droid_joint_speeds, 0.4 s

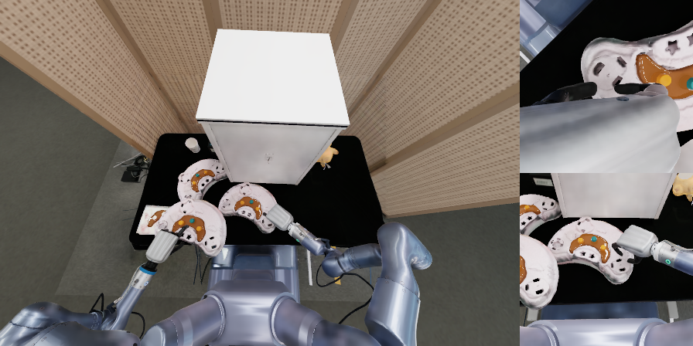R joints 49 -81 -8 -110 -69 59 -46, 290 -95 120, -10 17 -98, 66 75 6, 21, tips 6 101 107, -7 123 137, -14 88 86, -30 82 72, -47 87 66. L joints -5 -76 24 -88 102 99 21, 217 301 153, 25 -33 -91, 91 -24 34, 66, tips -14 98 126, -8 151 141, 8 84 88, 24 83 75, 41 91 65. Camera 222 -24 901, 37 -1 -93, 0 -100 2

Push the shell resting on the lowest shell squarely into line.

[-0.20, 0.26, -0.13, 0.04, -0.34, 0.06, 0.38, 0.80, 0.000, 0.000, 0.000, 0.000, 0.000, 0.000, 0.000, 0.000, 0.000, 0.000, 0.000, 0.000, 0.000, 0.000, 0.000, 0.00, 0.00, 0.00, 0.00, 0.00, 0.00, 0.00, 0.76, 0.000, 0.000, 0.000, 0.000, 0.000, 0.000, 0.000, 0.000, 0.000, 0.000, 0.000, 0.000, 0.000, 0.000, 0.000]
